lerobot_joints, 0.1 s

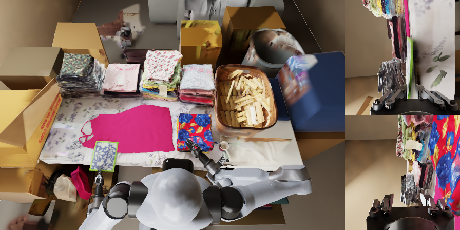R joints -169 -20 75 127 152 27 -50, 368 -66 226, 73 69 0, 0 0 -100, 56. L joints 113 -56 -31 -80 48 4 -62, 237 494 9, 99 17 0, -1 7 -100, 17. Camera -94 18 1323, 50 1 -86, 4 -100 2
{"right_j1.pos": -169.3, "right_j2.pos": -20.1, "right_j3.pos": 75.1, "right_j4.pos": 127.1, "right_j5.pos": 151.7, "right_j6.pos": 26.6, "right_j7.pos": -49.5, "right_grip.pos": 62, "left_j1.pos": 112.9, "left_j2.pos": -55.9, "left_j3.pos": -30.6, "left_j4.pos": -79.9, "left_j5.pos": 48.5, "left_j6.pos": 3.7, "left_j7.pos": -61.6, "left_grip.pos": 19}

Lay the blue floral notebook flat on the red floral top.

{"right_j1.pos": -169.3, "right_j2.pos": -20.1, "right_j3.pos": 75.1, "right_j4.pos": 127.1, "right_j5.pos": 151.7, "right_j6.pos": 26.6, "right_j7.pos": -49.5, "right_grip.pos": 61, "left_j1.pos": 119.0, "left_j2.pos": -53.9, "left_j3.pos": -33.8, "left_j4.pos": -87.1, "left_j5.pos": 47.2, "left_j6.pos": 4.8, "left_j7.pos": -59.8, "left_grip.pos": 0}
